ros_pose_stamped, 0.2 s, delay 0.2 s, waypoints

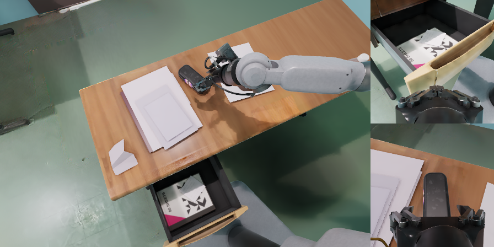R 638 -276 322, 59 3 -81, 5 -100 -1, 88. L 215 243 108, 37 -61 -70, -86 -51 -1, 0. Camera 358 78 1024, 24 -24 -94, -68 -73 1
right_pose: {position: {x: 0.6379, y: -0.2757, z: 0.3218}, orientation: {x: -0.951, y: -0.023, z: -0.309, w: 0.010}}
right_gripper: {position: 0.0878}
left_pose: {position: {x: 0.2147, y: 0.2433, z: 0.1085}, orientation: {x: 0.802, y: -0.457, z: 0.335, w: 0.187}}
left_gripper: {position: 0.0000}

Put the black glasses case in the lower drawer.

right_pose: {position: {x: 0.6629, y: -0.2785, z: 0.2894}, orientation: {x: -0.951, y: -0.024, z: -0.308, w: 0.012}}
right_gripper: {position: 0.0876}
left_pose: {position: {x: 0.2141, y: 0.2439, z: 0.1076}, orientation: {x: 0.801, y: -0.459, z: 0.333, w: 0.192}}
